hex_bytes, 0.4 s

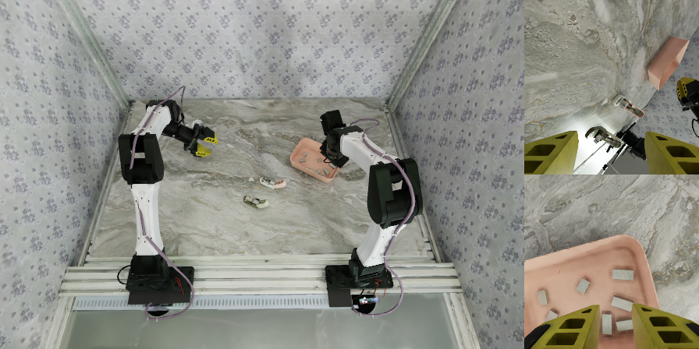R 256 856 572, 19 91 36, 71 13 -70, 22. L -184 861 619, 82 57 -9, 56 -75 35, 45. Camera 948, 0 86 50, 100 0 0

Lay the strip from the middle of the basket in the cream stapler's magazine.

82467D81E6956ABAE6C2D800800800800800800840
